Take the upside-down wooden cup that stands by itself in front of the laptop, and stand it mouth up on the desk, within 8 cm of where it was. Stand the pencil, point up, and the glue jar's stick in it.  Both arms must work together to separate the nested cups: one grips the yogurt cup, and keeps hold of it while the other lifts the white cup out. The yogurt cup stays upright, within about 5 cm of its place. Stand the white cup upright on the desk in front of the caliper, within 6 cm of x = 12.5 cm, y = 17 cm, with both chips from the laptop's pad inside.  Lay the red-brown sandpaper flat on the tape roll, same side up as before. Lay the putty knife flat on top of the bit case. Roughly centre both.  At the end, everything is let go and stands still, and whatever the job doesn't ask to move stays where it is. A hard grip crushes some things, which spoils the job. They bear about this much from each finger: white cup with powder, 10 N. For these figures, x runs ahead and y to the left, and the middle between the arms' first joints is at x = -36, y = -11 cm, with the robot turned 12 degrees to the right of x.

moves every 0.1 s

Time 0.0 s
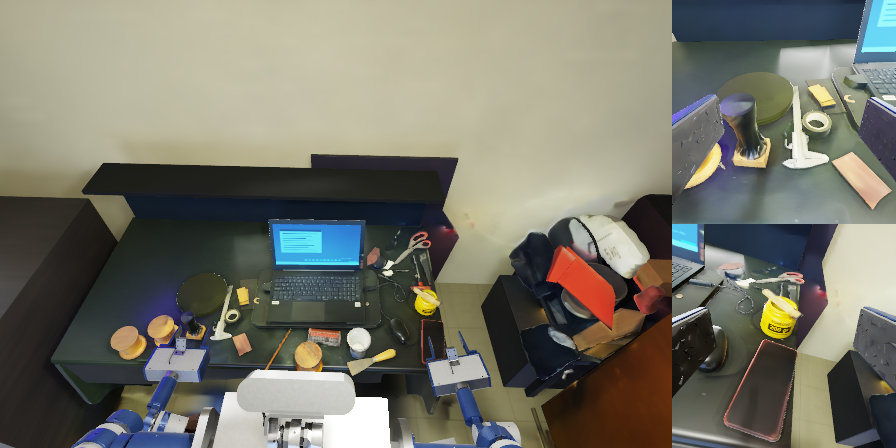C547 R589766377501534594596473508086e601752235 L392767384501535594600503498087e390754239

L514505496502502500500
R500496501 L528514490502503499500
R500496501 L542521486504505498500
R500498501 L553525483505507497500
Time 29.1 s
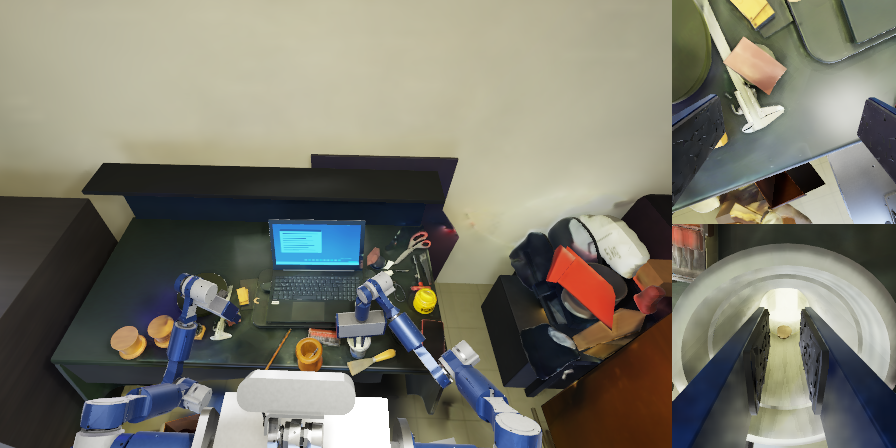C547 R523796385501600499599499510014e575734340 L412775401511596525591500458085e398750331

R500470500500500500491
R500465501
R500466501
R501476497510500502509
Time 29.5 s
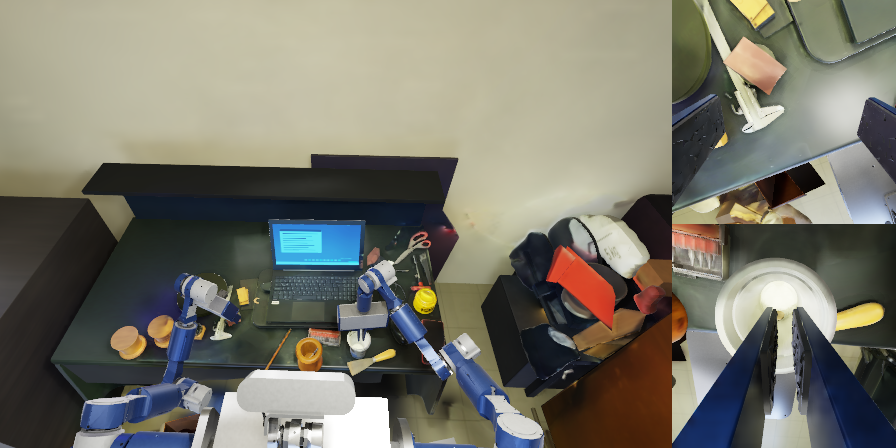C547 R523782385500600503599499510011e577731341 L412775401511596525591500458085e398750331

R501485492520499503509
R503493486531498505520
R505497483540498506518
R505499480542497506522e547540448
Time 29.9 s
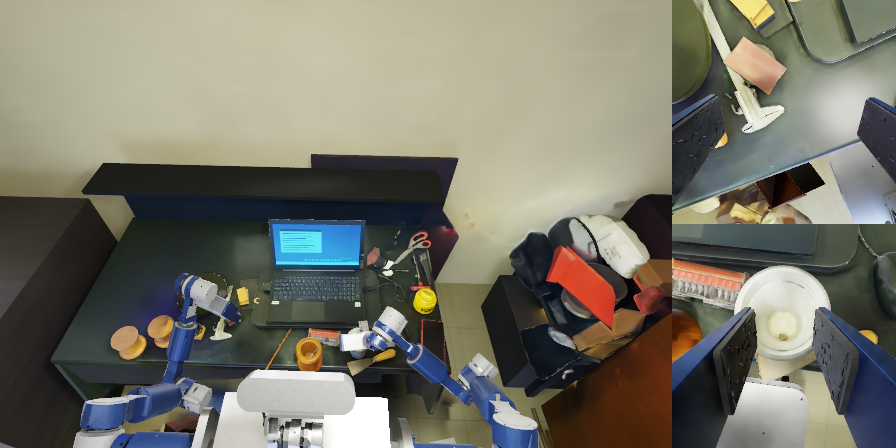C547 R524778380494586551599500512040e591743329 L412775401511596525591500458085e398750331

R506503480541497506518e546537439
R505512481539498506523
R504513486523498503518
R503513489522498503505
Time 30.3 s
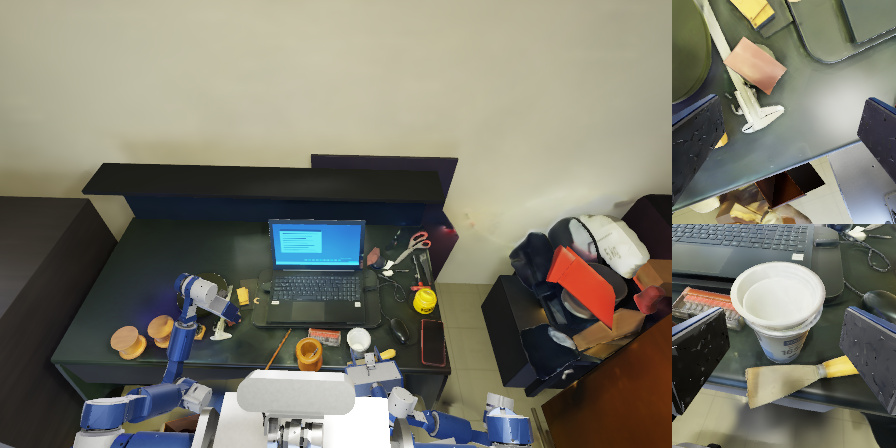C547 R526782374487551585599500514069e606754306 L412775401511596525591500458085e398750331

R502510492519499503500
R501528486520497502500
R501545487527498505500e496515450
R501543487521498501517e486513462
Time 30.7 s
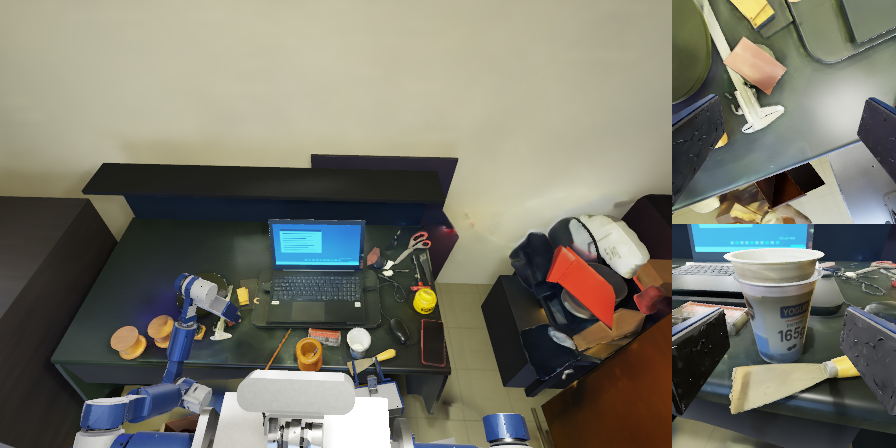C547 R527796368484520597599499516075e608759290 L412775401511596525591500458085e398750331

R500529491513499500517
R500513497506499500505
R500503498
hold
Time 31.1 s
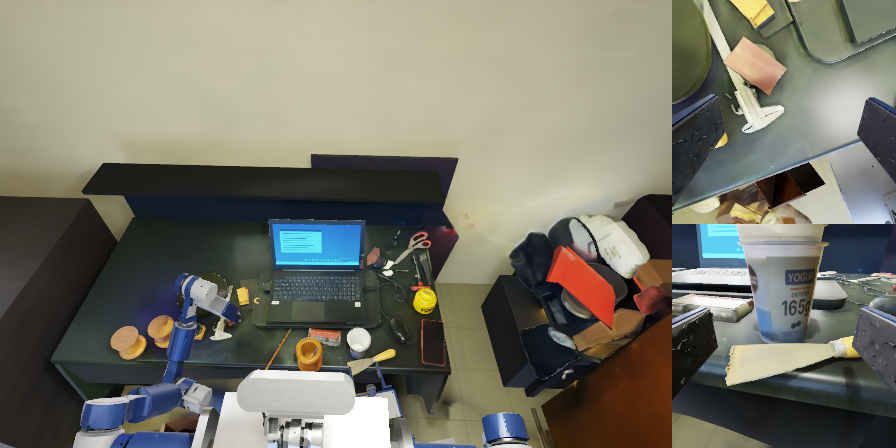C547 R527801368483511598598499517085e603760288 L412775401511596525591500458085e399750331

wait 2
R496502514 L515500498502502499500
R493503528 L531499495503503498500
R492503534 L547499493504505497500
R492503534 L558499492505506496500
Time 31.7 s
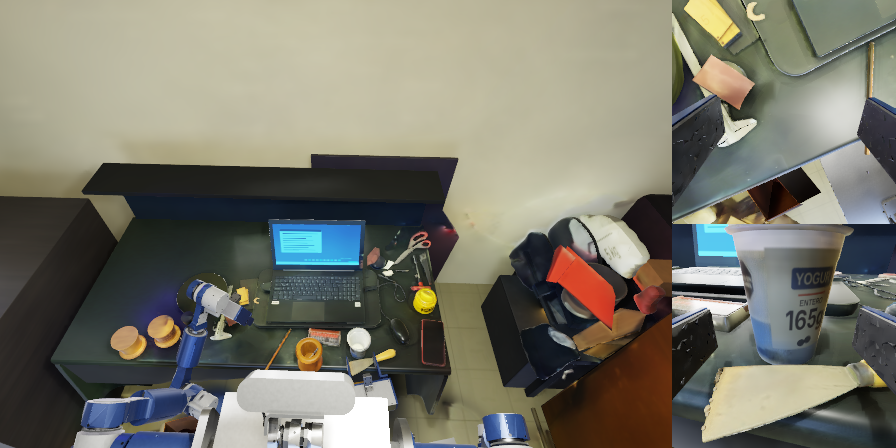C547 R524802378483511598598498518085e601760292 L427775399516595529588500453085e405752328

R493502529 L563499490506507496500
R495502523 L564499490506507496500
R497501512500500500470 L563499491505507495500
R499500503500501500470 L563498490506507495500
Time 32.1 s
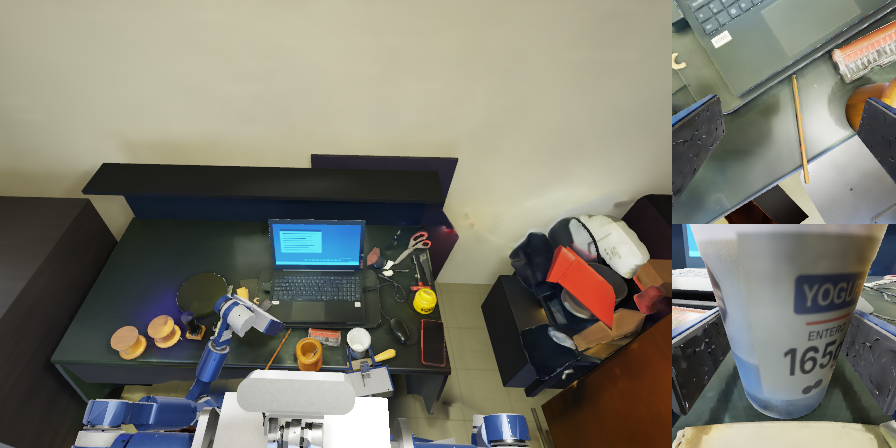C547 R523803387483510598598498517064e597760297 L455774394526590535583498444085e415755321

R500500500500500500489 L563498490506507496500
R500500500500500500494 L563499490506507496500
R500500500500500500495 L563500491506507496500
R500500500500500501495 L563501491505507496500
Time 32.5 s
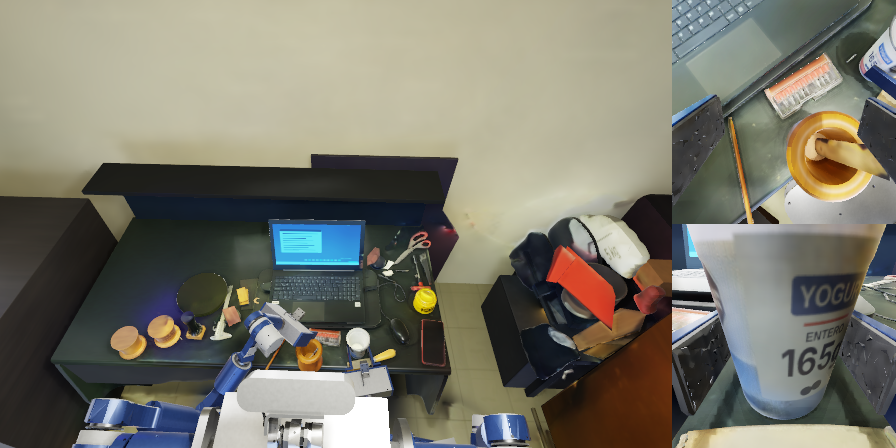C547 R522802387483510598599498517061e597760297 L483774389535585539576498435085e424755316

R500500500500500500505 L562503491505507496500
L562505490506507496500
L562507490506507495500
L560509490505506496500
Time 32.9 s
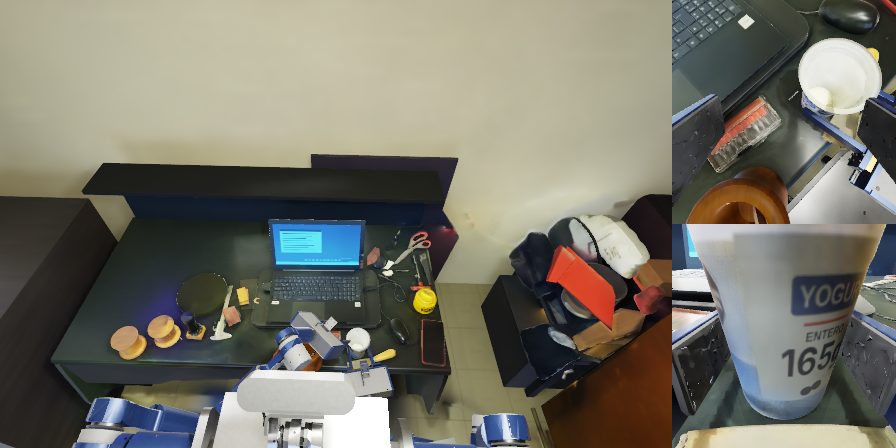C547 R522802387483510598599498517061e597760297 L509777385545579542569499427085e430755311

L544506493504504497500e521496484
L530504496503503498500e519497484
L515503497
L503500499
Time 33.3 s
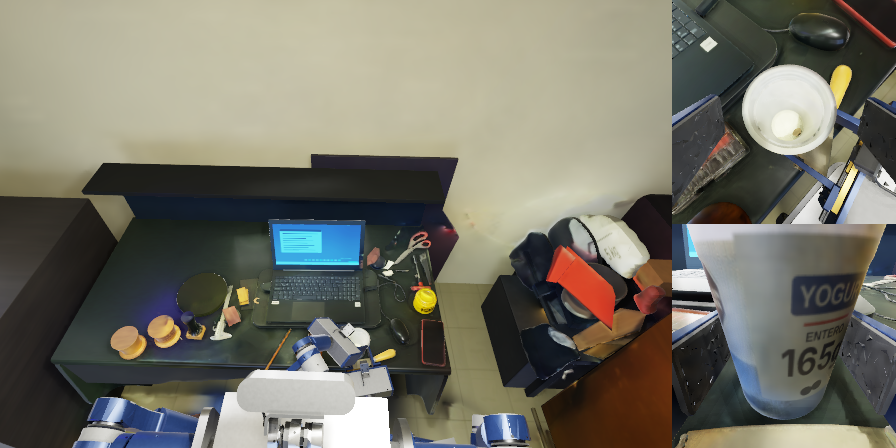C547 R522802387483510598599498517061e597760297 L521778382549576543566500425085e436754307

hold
hold
L504508503
L507516507
L507515508
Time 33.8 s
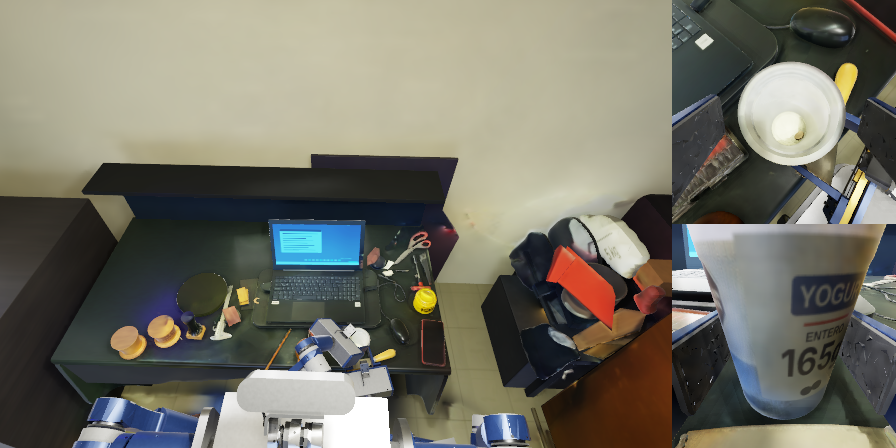C547 R522802387483510598599498517061e597760297 L522783384548576543566501425085e436753306

L506512507e508497495
L506510506e510497493
L506508505
L503504503500500500494
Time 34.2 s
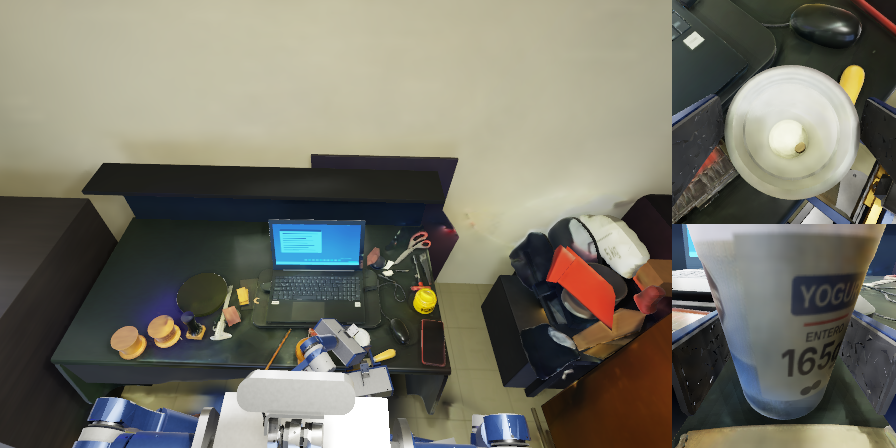C547 R522802387483510598599498517061e597760297 L525787386548576543566500425084e439752306

L501500501500500500494
hold
hold
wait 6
L499501500500500500495
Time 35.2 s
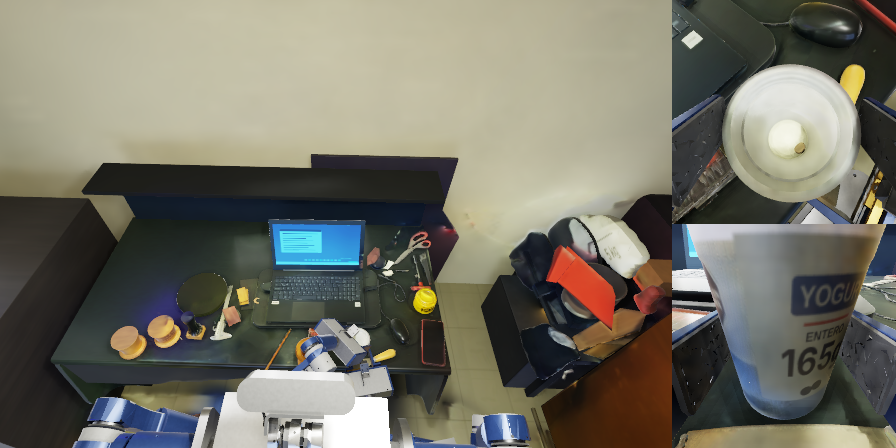C547 R522802387483510598599498517061e597760297 L525787386548576543566500425079e439752306

L500500500500500500495
hold
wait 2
L500486500
L500471500
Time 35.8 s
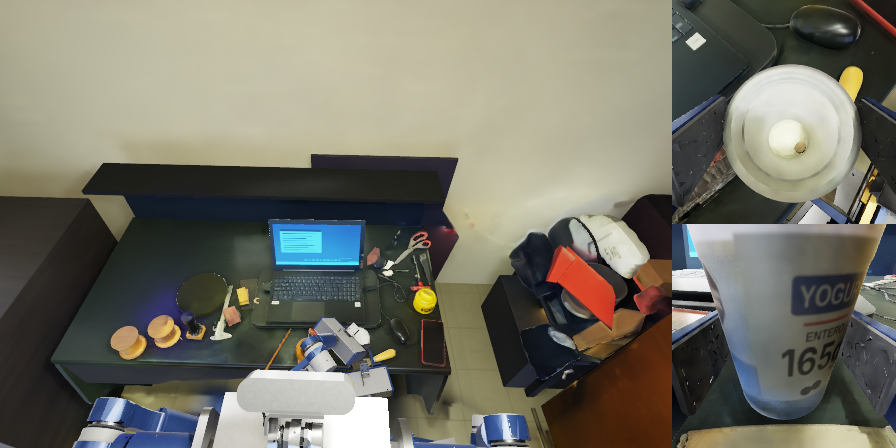C547 R522802387483510598599498517061e597760297 L525783386548577543566500425078e440751306

L500459500
L500454500
L501462500e518486501
L501473500e516488498
